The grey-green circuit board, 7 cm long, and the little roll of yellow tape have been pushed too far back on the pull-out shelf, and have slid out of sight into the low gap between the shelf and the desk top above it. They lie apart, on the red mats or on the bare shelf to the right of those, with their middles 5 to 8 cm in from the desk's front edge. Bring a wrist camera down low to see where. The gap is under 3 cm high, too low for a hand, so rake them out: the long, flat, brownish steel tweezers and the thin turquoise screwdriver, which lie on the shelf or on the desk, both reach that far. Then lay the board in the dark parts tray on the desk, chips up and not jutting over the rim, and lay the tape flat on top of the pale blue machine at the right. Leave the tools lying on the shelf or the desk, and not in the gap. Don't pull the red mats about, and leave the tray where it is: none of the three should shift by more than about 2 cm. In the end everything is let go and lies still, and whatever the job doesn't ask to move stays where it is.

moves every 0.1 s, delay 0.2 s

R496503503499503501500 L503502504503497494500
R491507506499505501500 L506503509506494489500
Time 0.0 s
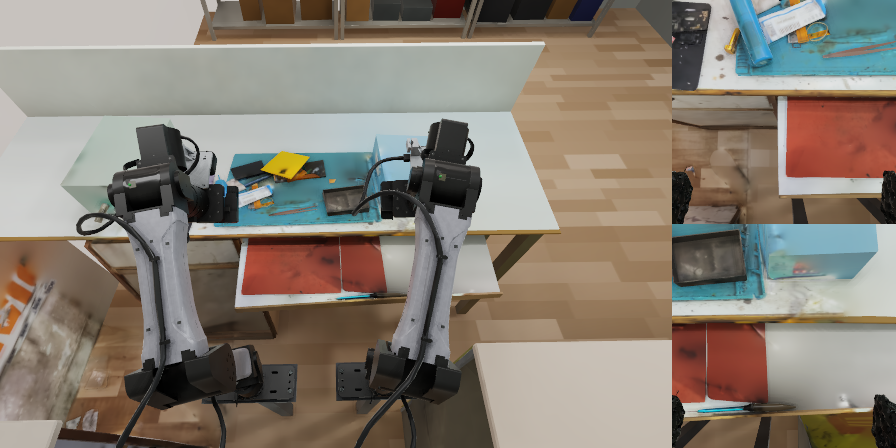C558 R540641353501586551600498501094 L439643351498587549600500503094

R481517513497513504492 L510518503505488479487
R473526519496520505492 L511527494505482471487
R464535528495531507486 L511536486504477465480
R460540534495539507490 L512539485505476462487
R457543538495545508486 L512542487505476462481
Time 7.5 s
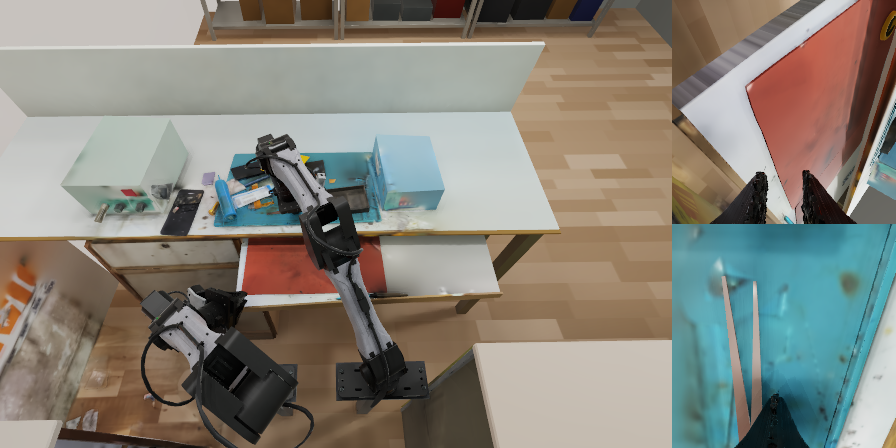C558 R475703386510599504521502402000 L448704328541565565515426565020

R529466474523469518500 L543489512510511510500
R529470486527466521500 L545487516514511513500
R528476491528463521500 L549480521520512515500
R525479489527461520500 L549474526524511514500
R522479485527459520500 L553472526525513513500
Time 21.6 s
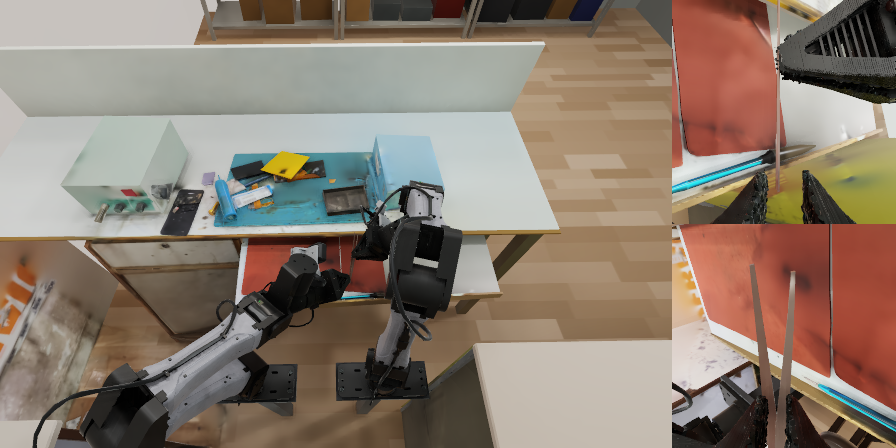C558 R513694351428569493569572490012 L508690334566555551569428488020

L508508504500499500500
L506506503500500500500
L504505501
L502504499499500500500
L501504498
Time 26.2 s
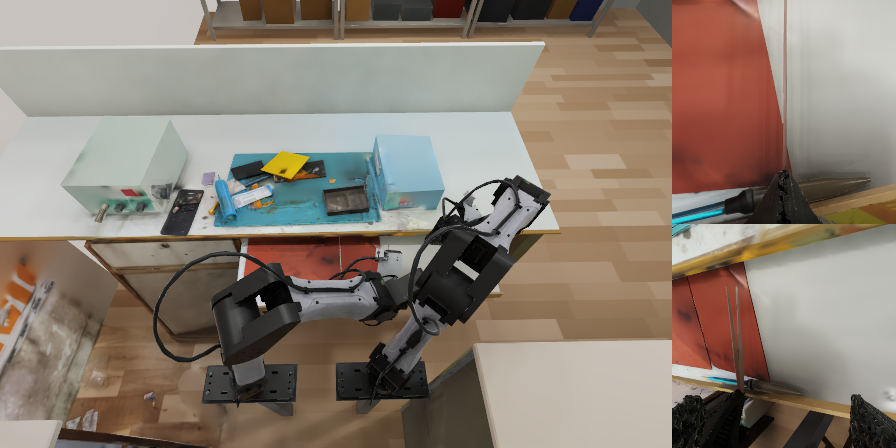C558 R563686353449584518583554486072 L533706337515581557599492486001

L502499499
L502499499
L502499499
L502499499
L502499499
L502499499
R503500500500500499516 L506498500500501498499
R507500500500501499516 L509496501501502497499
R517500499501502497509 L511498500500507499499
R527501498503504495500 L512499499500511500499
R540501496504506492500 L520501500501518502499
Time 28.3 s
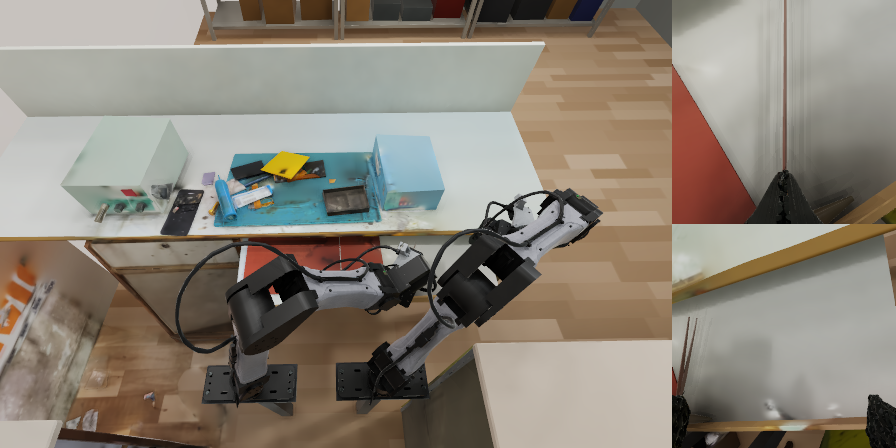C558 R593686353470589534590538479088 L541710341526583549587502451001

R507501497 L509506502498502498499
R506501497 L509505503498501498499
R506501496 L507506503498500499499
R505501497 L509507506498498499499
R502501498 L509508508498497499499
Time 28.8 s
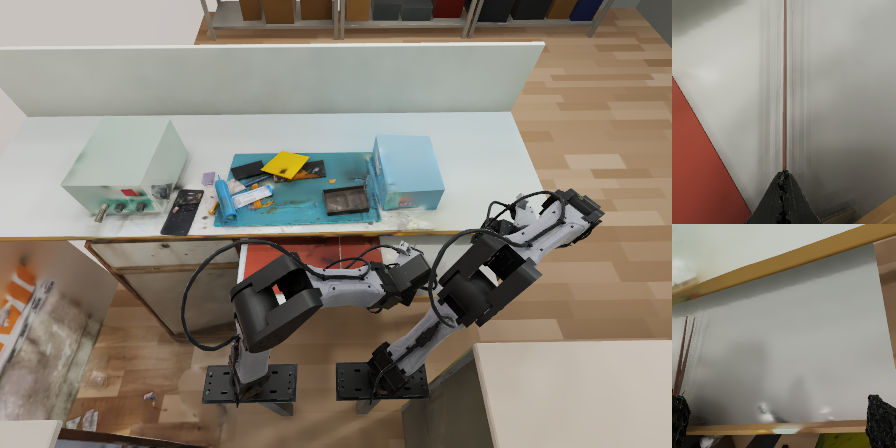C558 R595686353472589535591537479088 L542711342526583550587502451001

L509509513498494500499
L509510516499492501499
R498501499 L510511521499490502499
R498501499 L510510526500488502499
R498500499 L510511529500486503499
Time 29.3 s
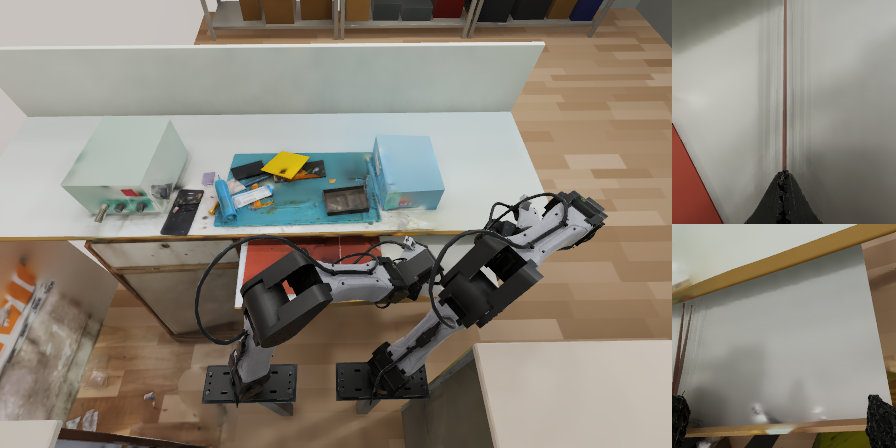C558 R596686352473589536591536479088 L547711347525582551590500456001

L511511530500486503499
L511511529500487503499
L510511528500487503499
L508511525500489503499
L508511523500490503499
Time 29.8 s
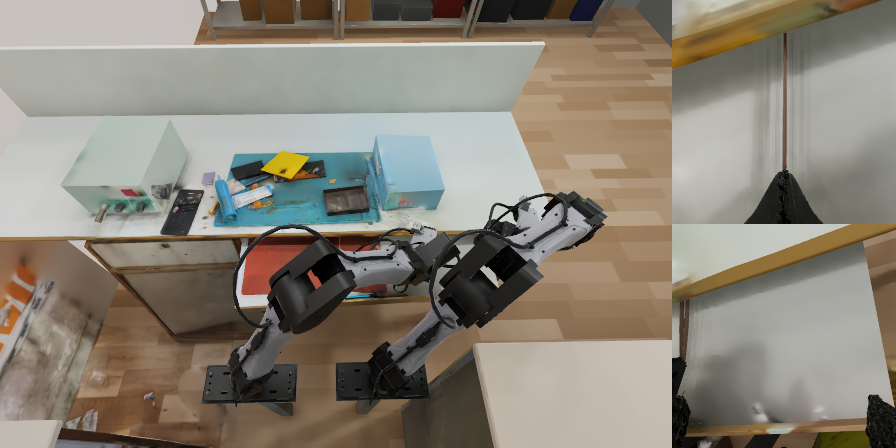C558 R596686352472589536591537479088 L554711359518582554595499470001

L505511519500492503499
L504510516500493502499
L502510512500495502499
L502510510500497502499
L501510507
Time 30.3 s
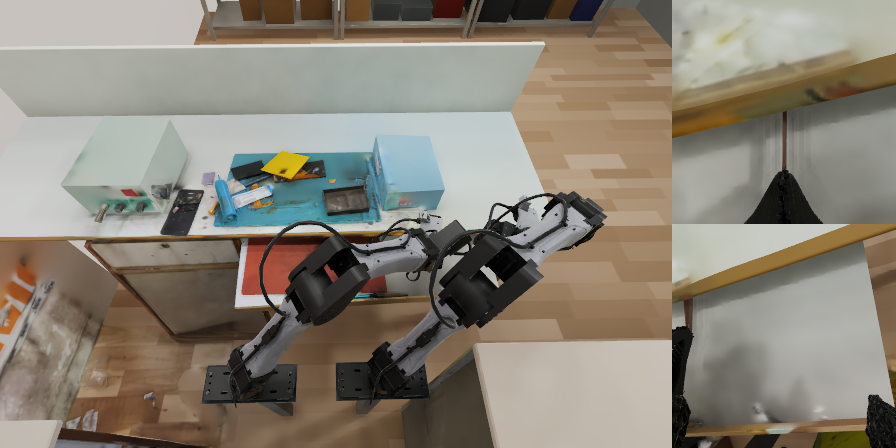C558 R596686352472589536591537479088 L559711365514582556598499478001

L501509506501499501499
L499510504
L498511503500499502499
L498512502498499502499
L497514501497499502499
L497515501496499503499
L498517501494499503499
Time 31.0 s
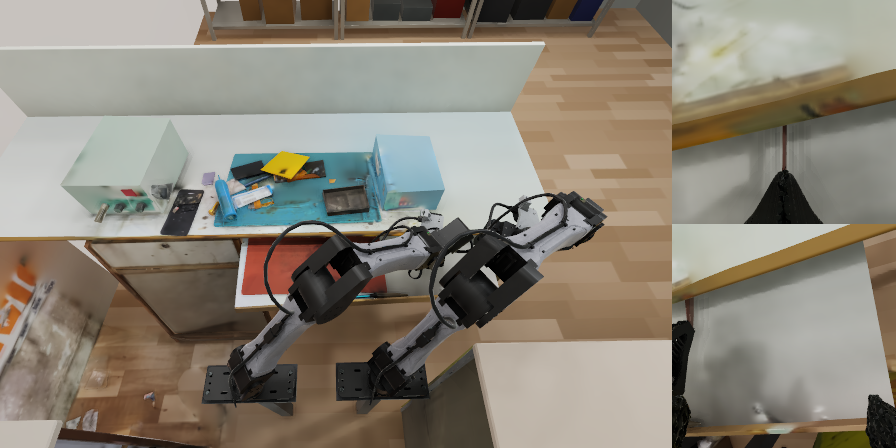C558 R596686352472589536591537479088 L559711366513582556598499478001

L500516502495499502499
L500516503496500502499
L500516501496500501499
L500516499496500501499
L500516499496501502499
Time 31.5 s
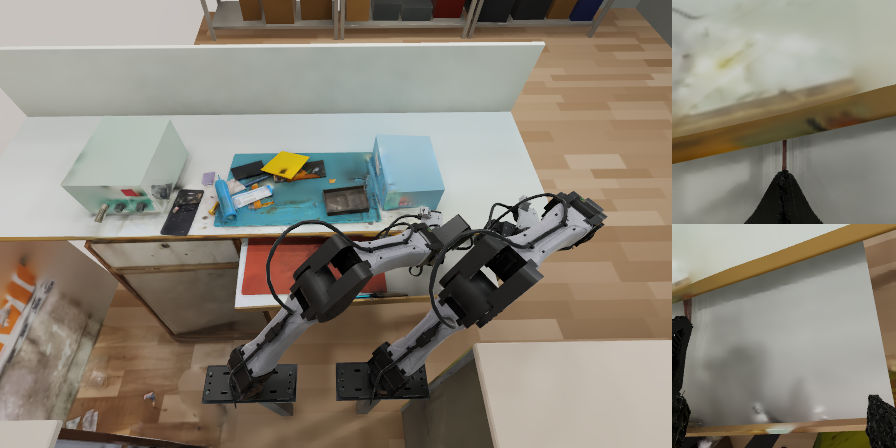C558 R596686352472589536591537479088 L559711368512582556598500480001

L500516498496501502499
L500516498496501502499
L500516498497501501499
L500515498497501501499
L500510498
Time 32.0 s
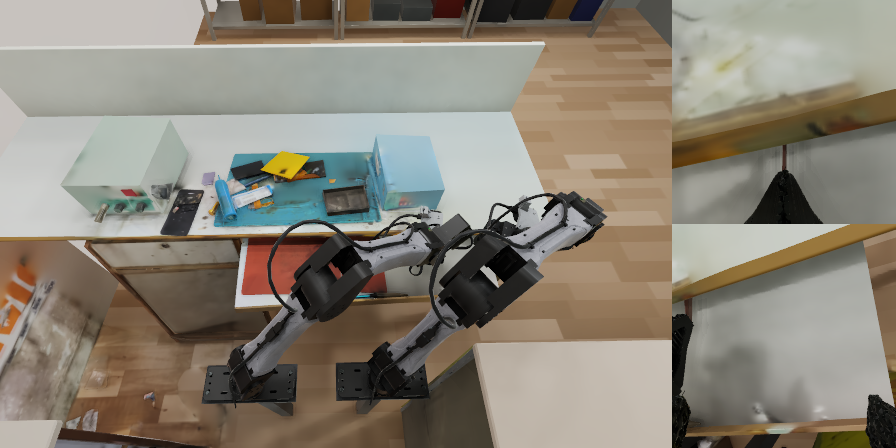C558 R596686352472589536591537479088 L559712368511583555598500480001

L500506498
L500506498
L500506498
L500506498
L500505498
L499505498
L499504498
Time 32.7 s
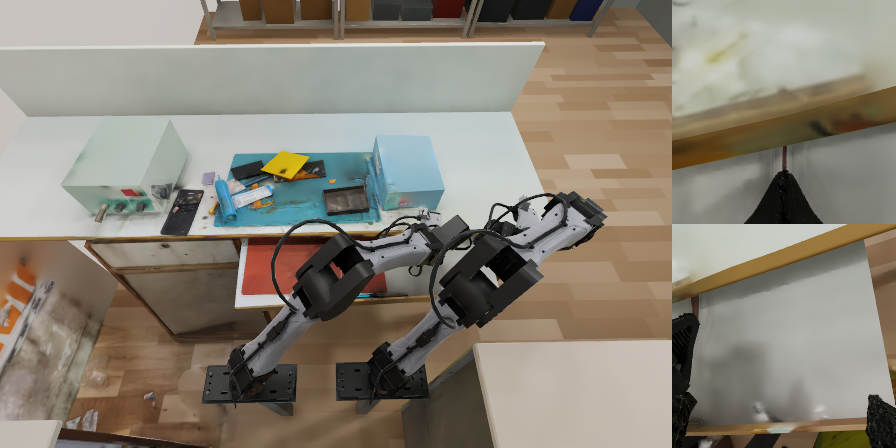C558 R595686352472589535591537479088 L560714368512583554598499480001

L498504498
L498504498
L498504498
L498503498
L498503498
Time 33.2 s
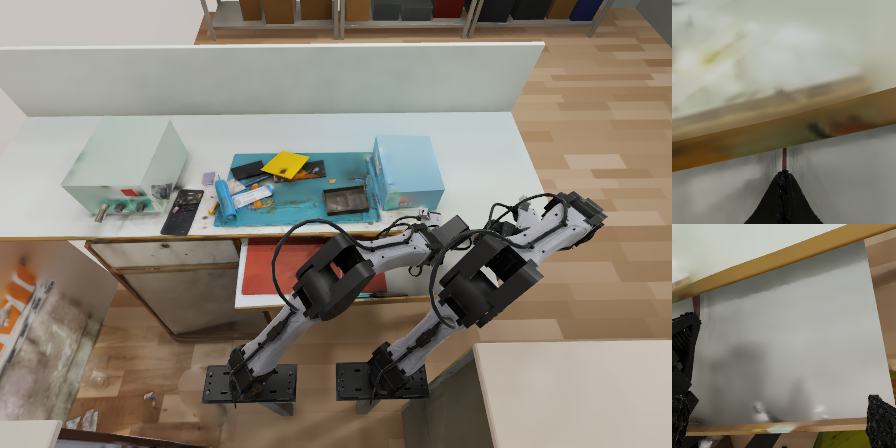C558 R595686352472589535591537479088 L560714368512583554598499480001

L498503498
L498502498
L498502498
L498502498
L498502498
L498502499
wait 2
L503500500499502500499
L507499500499504499499
L507499499498506500499
L507498498497509501499
L510495499498512500499
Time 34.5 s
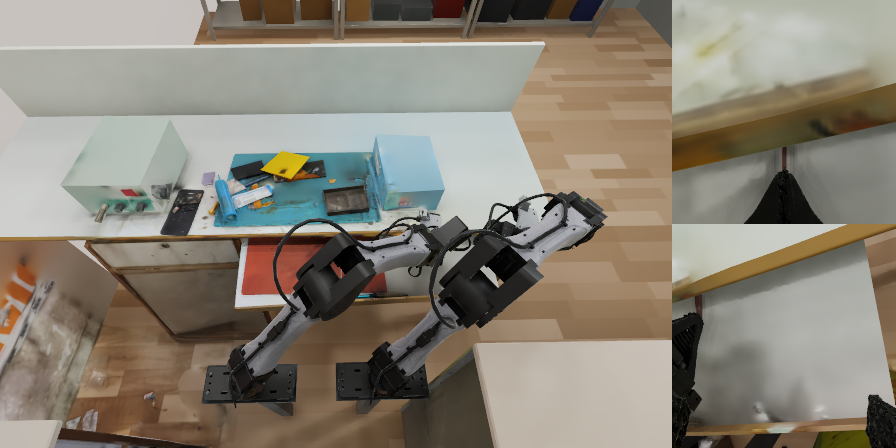C558 R595686352472589535591537479088 L560716368512584553598500478001

L513494499498515499499
L516494498498518498499
L518494497498520497499
L518494495498522497499
L518493494499522497499
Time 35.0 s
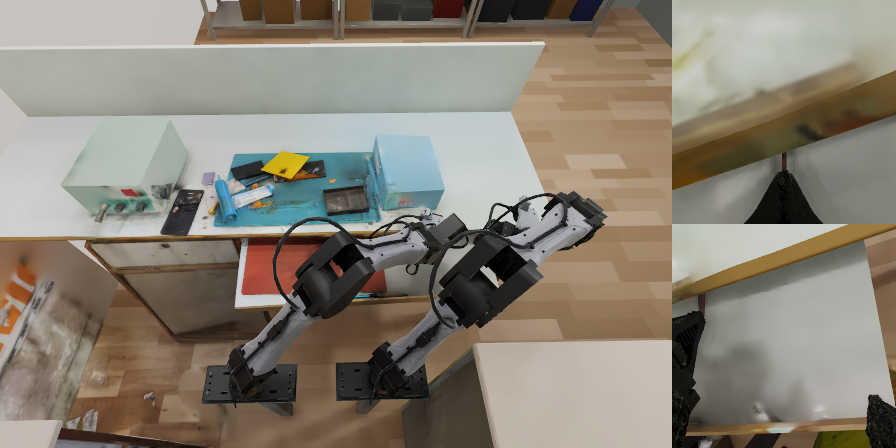C558 R595686352472589536591537479088 L560716368516586549594502465001

L516493494499522497499
L515493493499522497499
L514493493499523497499
L513493492499523498499
L512494492499524498499
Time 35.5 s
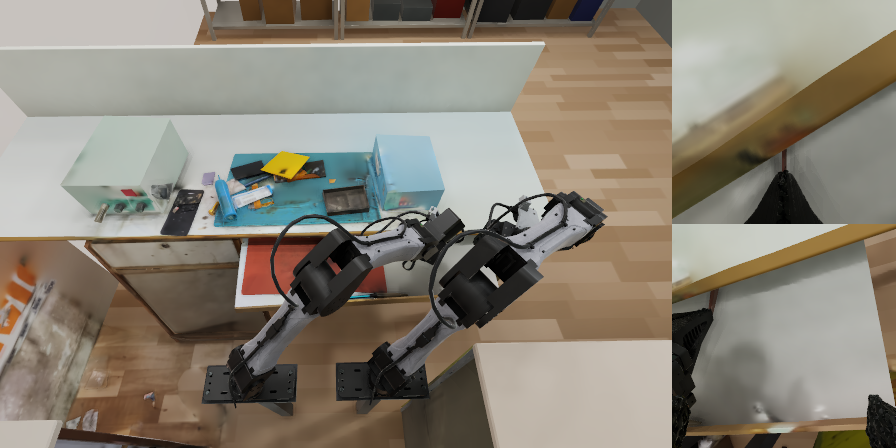C558 R595686352472589536591537479088 L564716368527586543583502444001

L511494491499524499499
L510495490498524499499
L509495489498524499499
L509496489498525500499
L509496489498525500499
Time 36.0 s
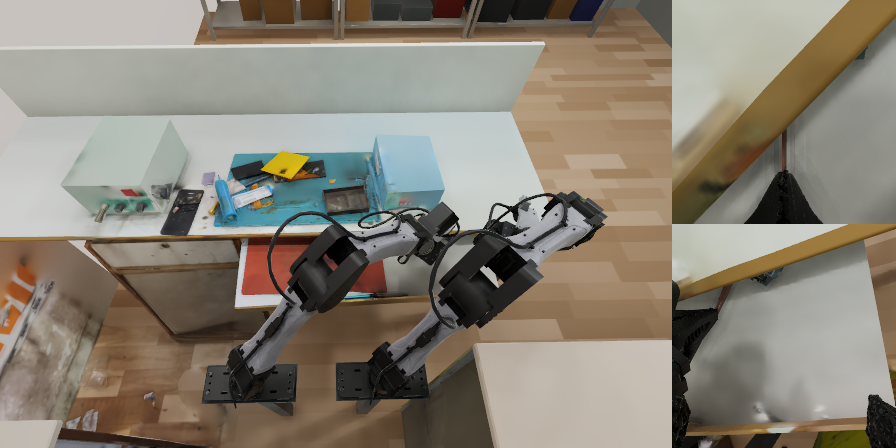C558 R595686352472589536591537479088 L565716368536587533567501426001

L509495490499525499499
L509495491499525500499
L509495492499526500499
L508495493499526500499
L506496494500524500499
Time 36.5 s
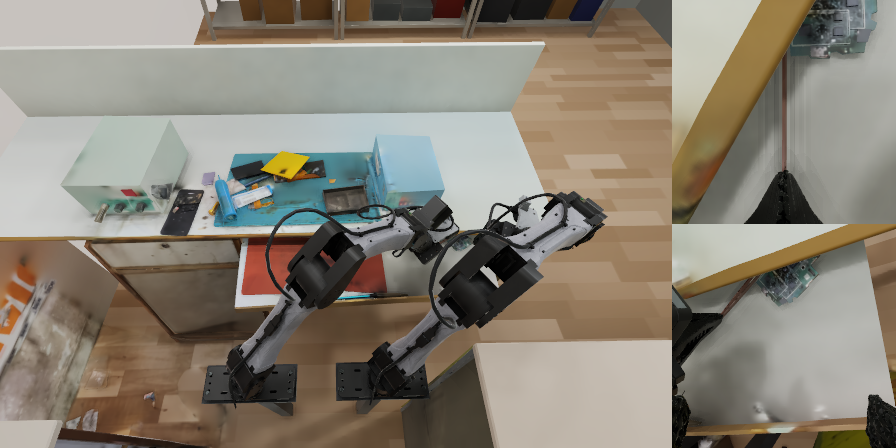C558 R595686352472589536591537479088 L567716366544588520544499410001

L504496495500523500499
L505495495500521500499
L505495495500520500499
L504495495501517500499
L504495496501515500499
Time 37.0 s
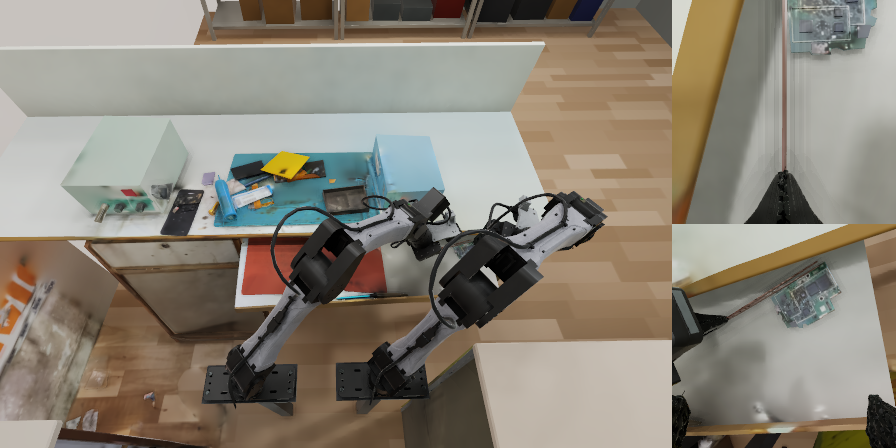C558 R595686352472589536591537479088 L568716366547588507520498402001

L504495496501511500499
L504494497501509500499
L504494498501506500499
L504494500501504500499
L503494501
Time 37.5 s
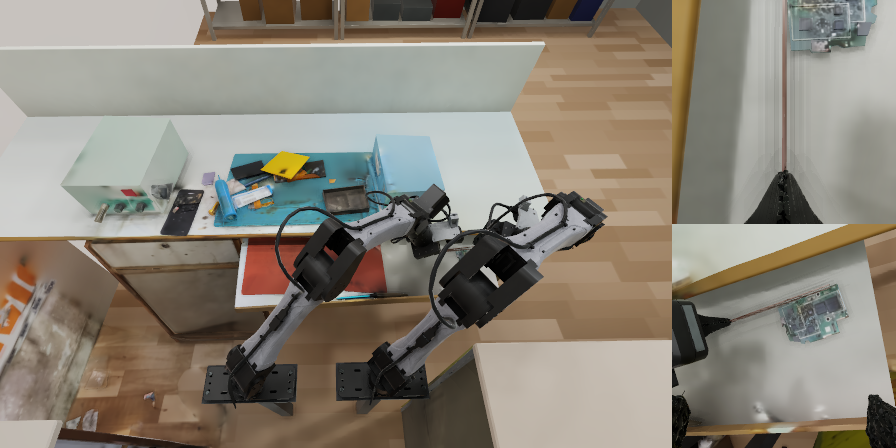C558 R595686352472589536591537479088 L569716365548588502507498400001

L503494502
L500493501502501501499
L497492501
L492487500501502501499
L486482500
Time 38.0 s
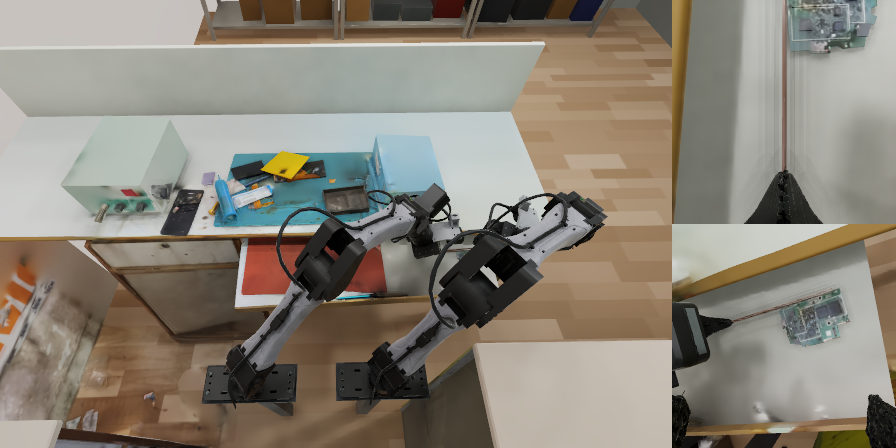C558 R595686352472589536591537479088 L569716365548588501506498400001

L482471503502501499499
L477459507504500496499
L465455509506495494499
L458450512509490492499
L447451510511487490499
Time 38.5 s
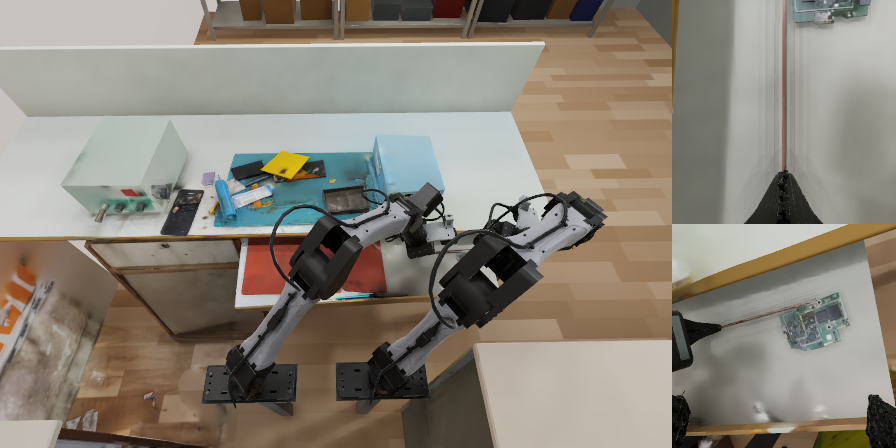C558 R595686352472589536591537479088 L561716363546589497506494400001

L445452513514484489499
L442454512515483488499
L442454514516483488499
L441457514516484489499
L440460513516485490499
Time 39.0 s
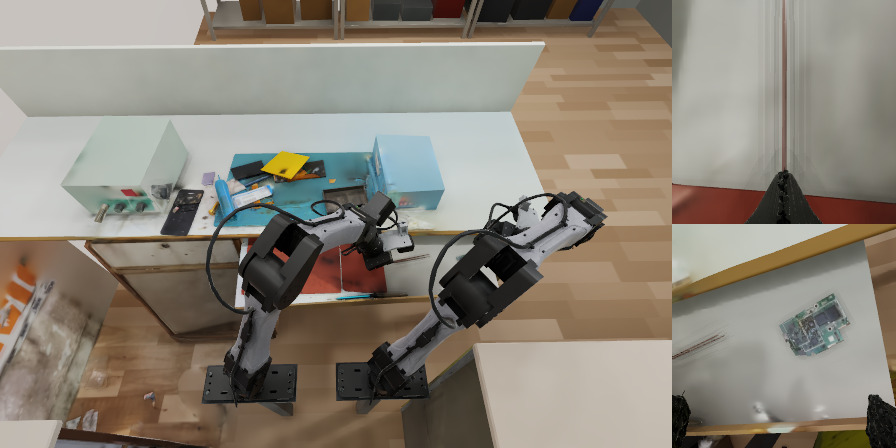C558 R595686352472589536591537479088 L529715354544590501522490403001

L438464510515485491499
L437467506514487492499
R500502501500499498500 L437469504514488492499
R500505501500498497500 L438471503514490492499
R501511502501494491500 L438473501514491493499
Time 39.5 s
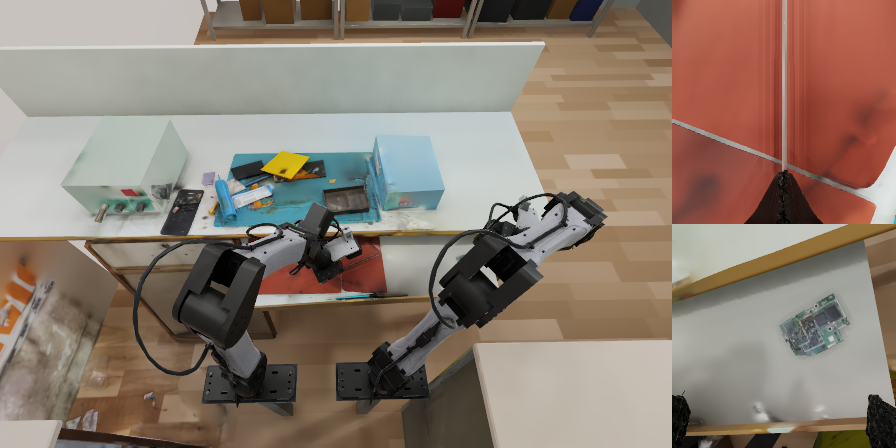C558 R595686352472589535591537479088 L497713348543589513544492411001

R504516504502490486500 L437475499513493494499
R508522507503486478500 L436476497512493495499
R511526511504482472500 L435479495512493496499
R513526513504482471500 L435481494512493497499
R518522513505483471500 L434482494511493498499
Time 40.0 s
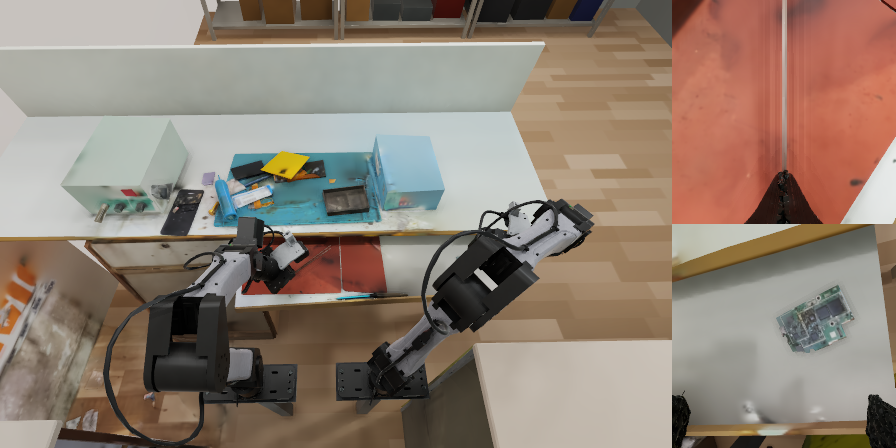C558 R592693350478591534595528488088 L467710344543586528563494423001

R521515513505487475500 L434482496511492499499
R521510512504490480500 L433483497510492500499
R519504511503494485500 L437483501509492501499
R515501510502496488500 L440481505509492503499
R511501507501497491500 L453481506509495503499
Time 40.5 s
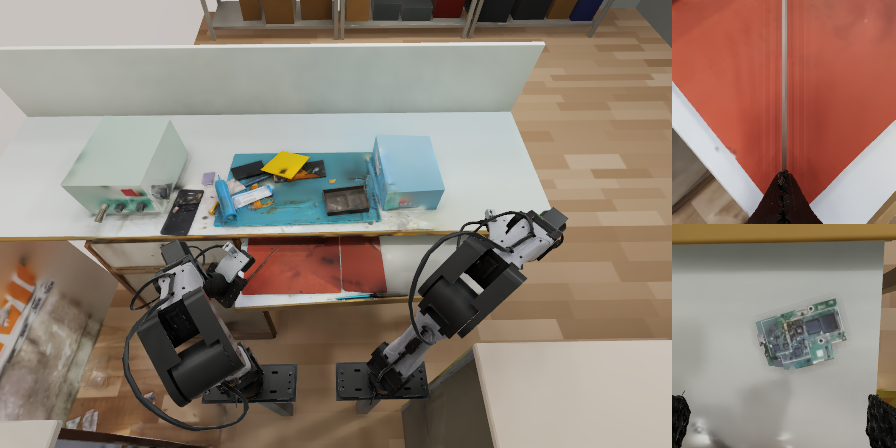C558 R593699352491593535600509503088 L437711338538583540579493439001

R509500506501498493500 L462482506507496503499
R508500505501498494500 L470484507506497503499
R507501505501499494500 L472484508506496504499
R506501504500499495500 L480483508506498504499
R504500503500499497500 L487483509506499504499
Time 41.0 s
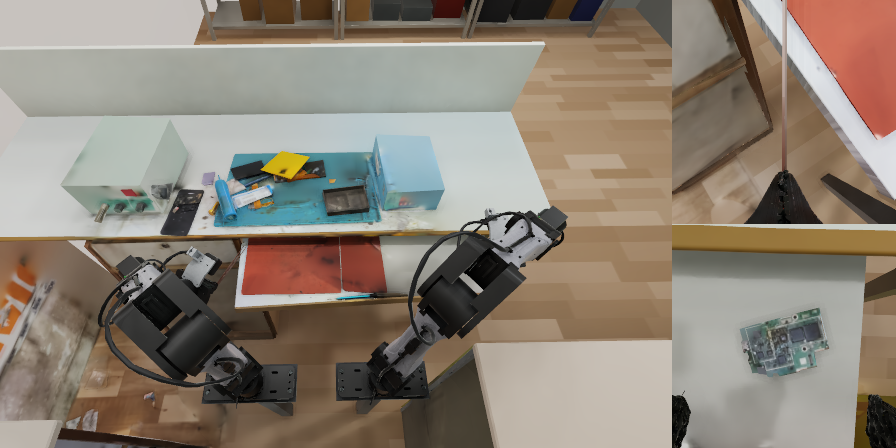C558 R595699353495593536600504505088 L423711337534583545585494448001

R504499502 L491483509506501504499
R502499501 L492483509505501504499
R502499501 L492483509505501504499
L492483509505500504499
L494485508505500503499
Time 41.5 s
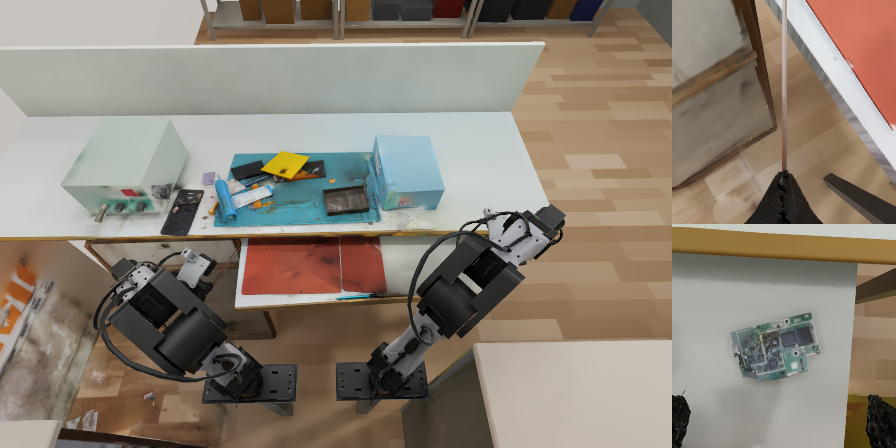C558 R595699354497593536600501506088 L421710337533582546586495449001

L497489505504500502499
L498491503503500502499
L498493502
L498496501
hold
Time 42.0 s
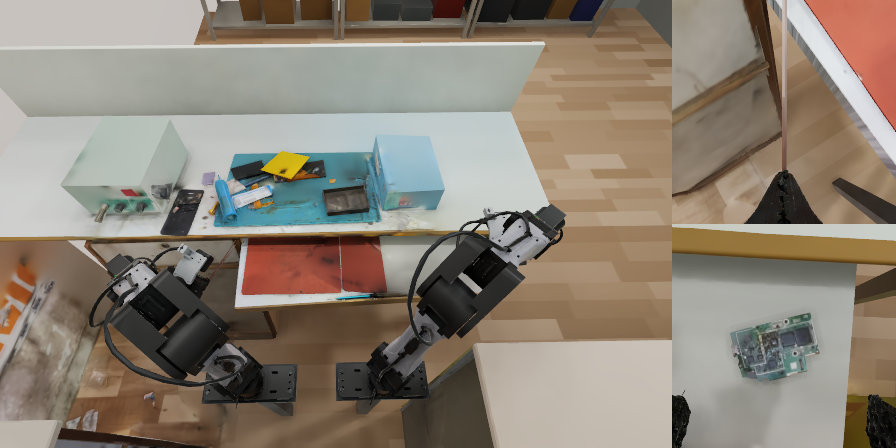C558 R596699354497593537600501506088 L420707339531581549586499448001

hold
R499502499
R499502499
R499504500500499501500 L496503501499499503499
R499506500500497501500 L491504503498498505499
R498512502500491501500 L493508502494497506499
R498518503500487501500 L494511500491496506499
R496527505499483502500 L494513501489496508499
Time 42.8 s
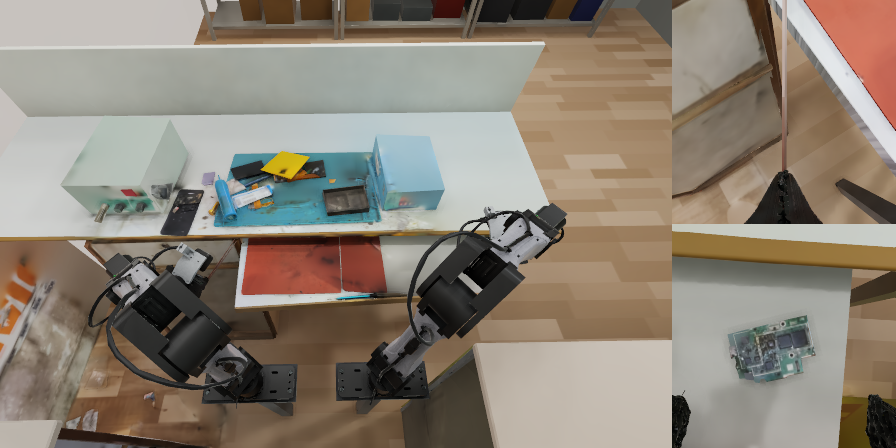C558 R596699354497593537600499509088 L419707338530582549586499449001

R495533508500480502500 L494514502489497509499
R495532510501484502500 L493514503490497510499
R496529512503489502500 L493514504491497510499
R495522513504493501500 L493512503493498508499
R494520512503496502500 L494511503494498506499
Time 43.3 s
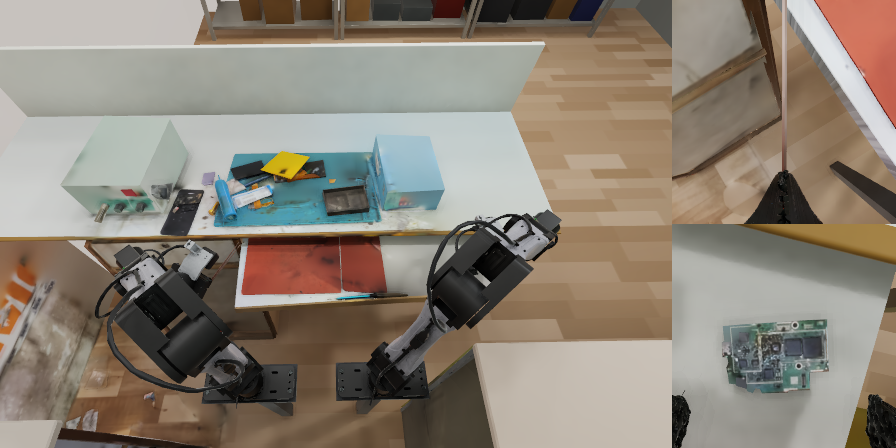C558 R596709355491594532597500526088 L421709339526588541586498449001

R491521510502497503500 L494509502496498505499
R490524507501498504500 L494508503497498504499
R489522504501499505500 L494508505498498504499
R489520503501499505500 L494508507498497504499
R489516501501499505500 L495508512499497504499
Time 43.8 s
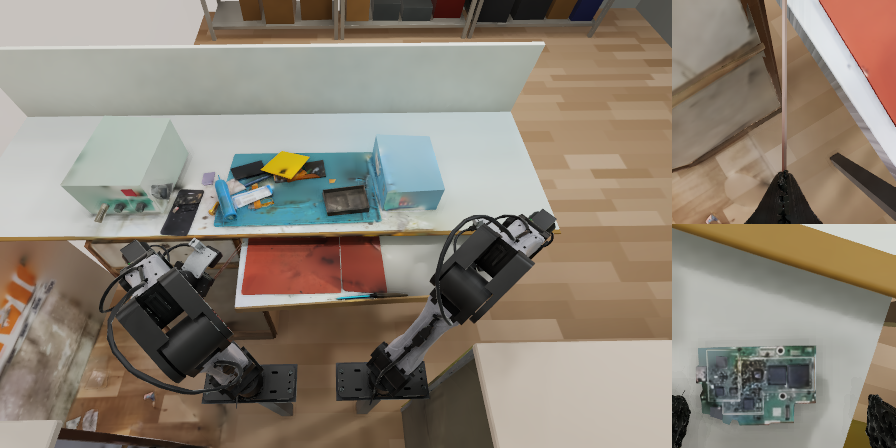C558 R597712358493594534596497529089 L421710339525589538586498449001

R488515501501499506500 L496508514499496504499
R487515500500499506500 L498508519499496504499
R487514500500499506500 L500509523499495503499
R489512500500500505500 L503510528499495503499
R493507501500500503500 L505509534500494503499
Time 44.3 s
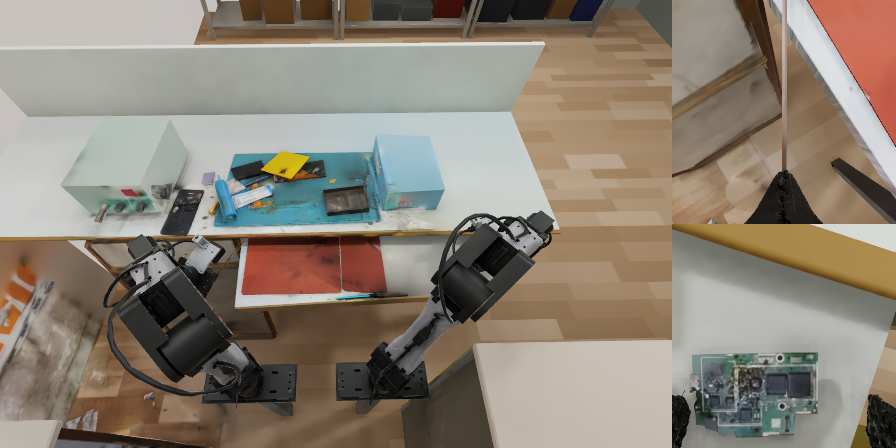C558 R596715358491593535596498529089 L424710343525589538586498449001

R497502501501500501492 L507506545504494503499
R498502500500500501492 L508501555508494503499
R499502499499501501487 L507499558510495503499
R500502498499501500491 L508501549508496501499
R500502498499501500489 L507504540505496501499
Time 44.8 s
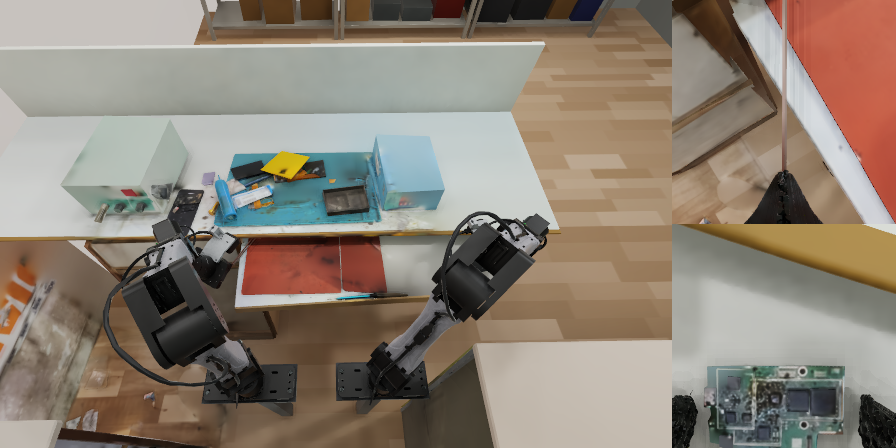C558 R594716359488593536595500530077 L431712352525590535586496449001

R500502498499501500493 L507505535504497501499
R501502497498501500491 L506507526501497502499
R501502497498501500494 L504508519499498503499
R501502497498501500490 L500509514497498505499
R501502498499501500490 L497510511496498506499
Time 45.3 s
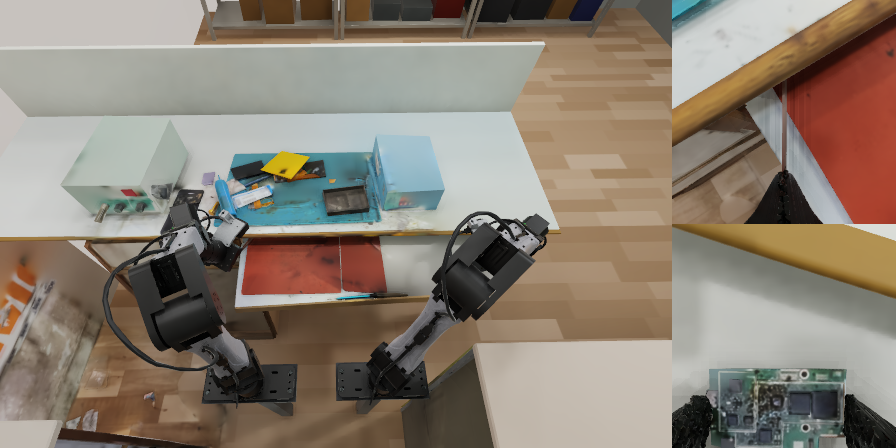C558 R594716359488592536595501530066 L435712361526589537586496449001

R502498498499501499490 L496509510497498506499
R501495497 L496509509498499505499
R501485496 L496509507498498504499
R502476495 L495509506498498504499
R496462494 L495510505498498504499
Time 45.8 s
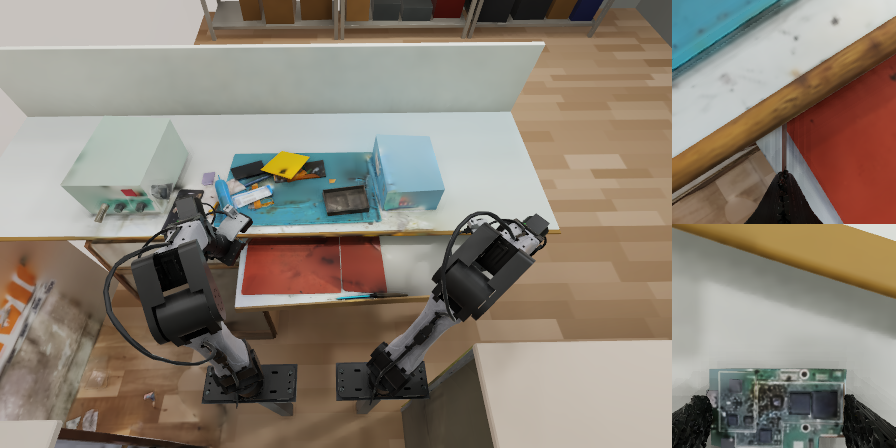C558 R594716359488592536595501530066 L436712364525590536585498448001

R490449494 L496510505498498504499
R469445498501502498490 L496510505498498504499
R450445504502502497490 L495510505498498504499
R431453506502503497490 L496508504498498503499
R423463503501505499490 L495505503499498503499
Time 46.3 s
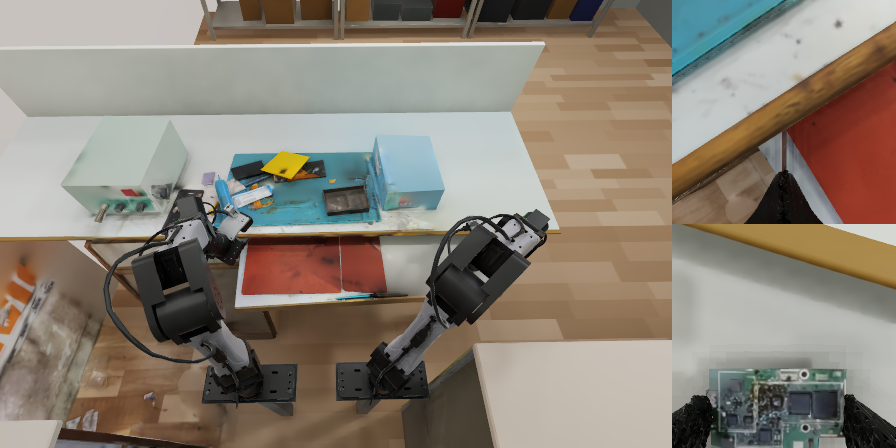C558 R586707358488593534595501530066 L436713364524591535585497448001

R426468502501507499490 L496502503
R431469503502509499490 L497502502
R433468505503510498490 L497502502
R433468504503511498490 L498502502
R433469505503512498490 L498502501
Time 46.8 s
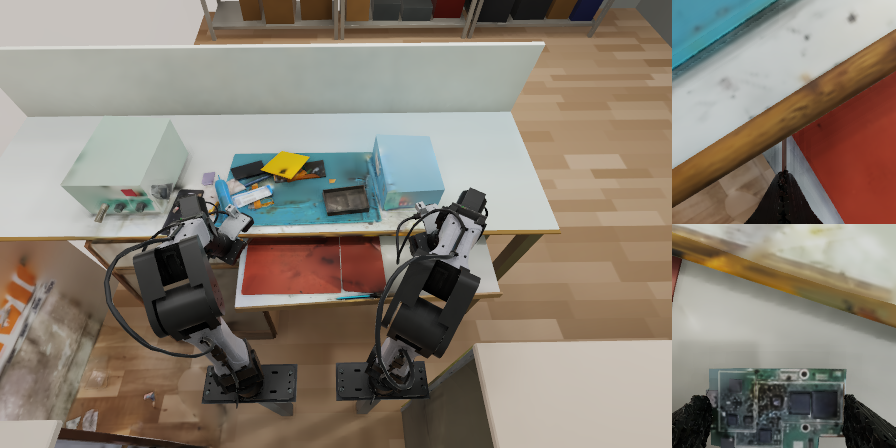C558 R552698359487594533595502531066 L435713365522591534586498449001

R434469504503513499490 L498502500
R443475516503513499490
R453479528503514499490
R471482548504514499490
R483485563505513498490
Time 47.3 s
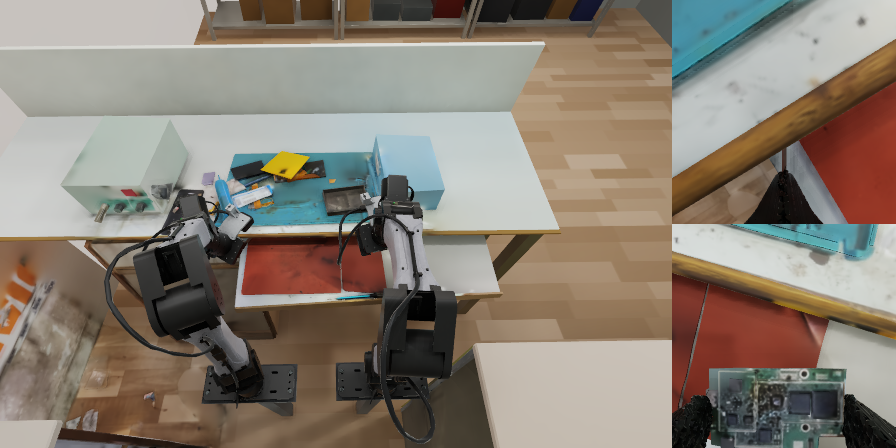C558 R521693361488594531596503528066 L435714365521591535586499449001

R490489568506511498490
R491488570508508498490 L501501498
R490485567509506499490 L501501498
R489483564509505499490 L501501498
R492483553509504499490 L501501498
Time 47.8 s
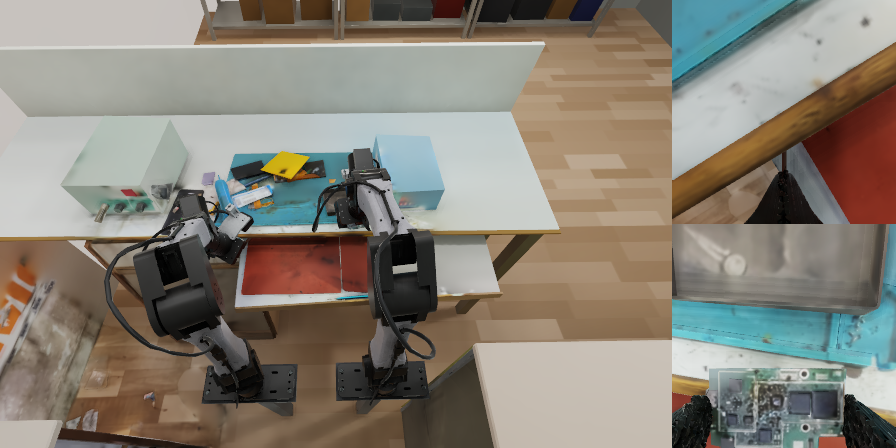C558 R513696383492595529598502519066 L435714365521591535586499449001

R494484543507503499490 L501501498
R497484530506503499490 L501501498
R499483523505502499490 L501501498
R501484514504502498490 L501501498
R502484509504501498490 L501501498
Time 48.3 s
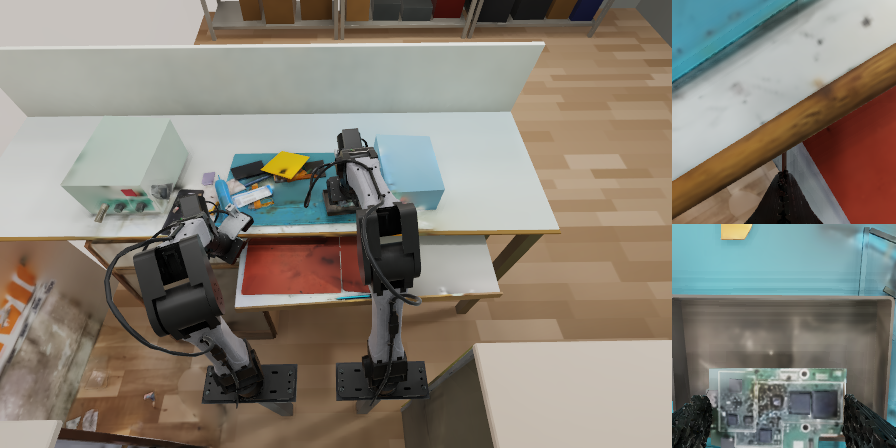C558 R509696398492594533599503516066 L435714366521591535586499449001

R502484507504501498490 L501501498
R502484507504501499490 L501501498
R502484507504501499490 L501501498
R502484507504501499490 L501501498
R501486506504501499490 L501500498
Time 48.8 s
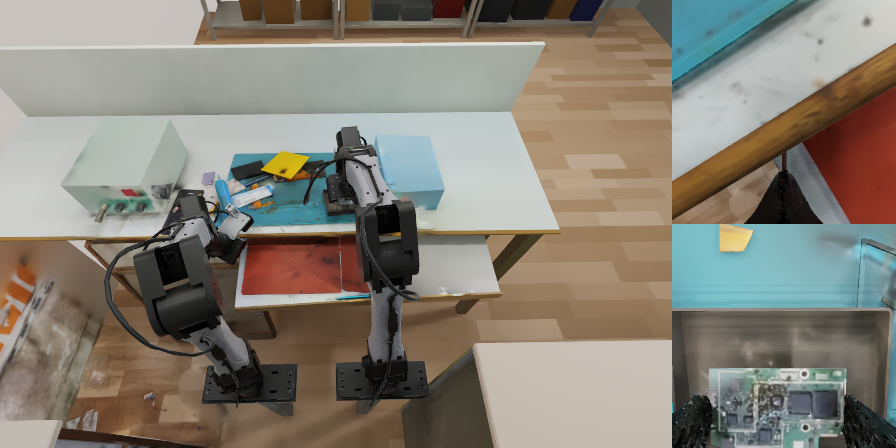C558 R509696398493594533599502515066 L435714366521591535586500449001

R501490504503500499490 L501500498
R501493501 L501500498
R500493501
R500494501
R500494501
